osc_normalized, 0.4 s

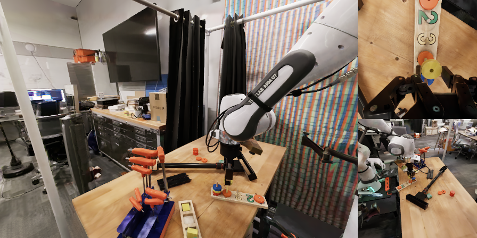R 365 -45 87, -2 1 -100, -48 88 2, 36. Camera 140 457 474, 68 -69 -24, -71 -70 -2

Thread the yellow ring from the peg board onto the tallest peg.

[0.161, 0.087, 0.019, -0.178, 0.305, 0.008, 1.00]
